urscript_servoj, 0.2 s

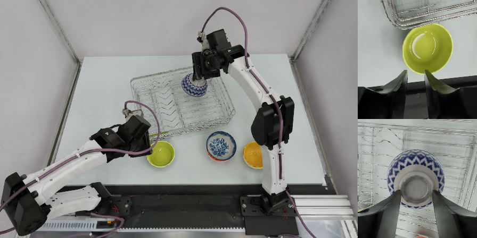R joints 23 122 121 -50 -11 10, 471 -63 196, 50 42 -76, 37 -89 -25, 48. L joints -45 62 47 -46 -12 -48, 181 142 125, 49 -18 -85, 5 -97 24, 26. Camera -176 -5 945, 51 3 -86, 1 -100 -3
servoj([0.3966, 2.1316, 2.1111, -0.8718, -0.1894, 0.1692]) # right
rq_move(113) # right
servoj([-0.7849, 1.0905, 0.8227, -0.8081, -0.2132, -0.8376]) # left
rq_move(180) # left

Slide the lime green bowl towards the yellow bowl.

servoj([0.4192, 2.2321, 2.2606, -1.0438, -0.0621, 0.1034]) # right
rq_move(241) # right
servoj([-0.7898, 1.0853, 0.8118, -0.8370, -0.2412, -0.8488]) # left
rq_move(178) # left
